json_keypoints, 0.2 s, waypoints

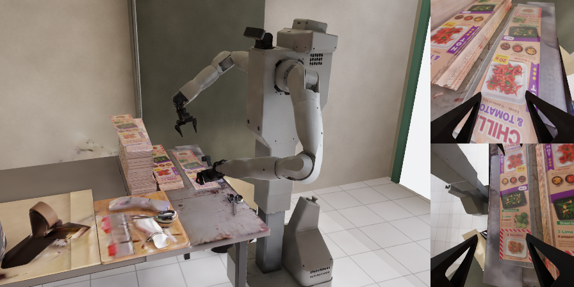R 362 -421 166, -15 53 -84, 98 -3 -20, 88. L 396 -49 27, 24 -77 -59, -96 -27 -4, 80. Camera 981 1690 899, -33 -88 -34, -94 35 0
{"right": {"points": [379.8, -484.6, 266.4, 308.6, -419.6, 176.8, 414.7, -422.9, 155.6]}, "left": {"points": [366.8, 42.9, 98.3, 347.5, -62.9, 25.3, 443.6, -36.0, 29.3]}}

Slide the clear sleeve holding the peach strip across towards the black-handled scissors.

{"right": {"points": [379.9, -484.4, 266.4, 307.7, -419.6, 176.9, 415.5, -422.8, 155.3]}, "left": {"points": [374.6, 54.3, 89.2, 356.9, -49.0, 12.3, 452.5, -20.5, 17.0]}}
